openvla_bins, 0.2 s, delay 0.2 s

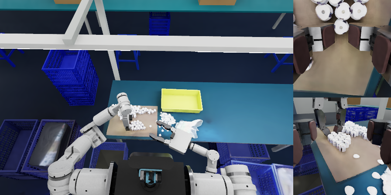R 60 245 1301, -86 -35 37, 50 -71 50, 101. L -154 246 1425, 0 56 83, 3 83 -56, 26. Camera 1332, -1 -55 -83

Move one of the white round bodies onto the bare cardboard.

128 128 128 128 128 128 255 125 125 121 128 128 128 64
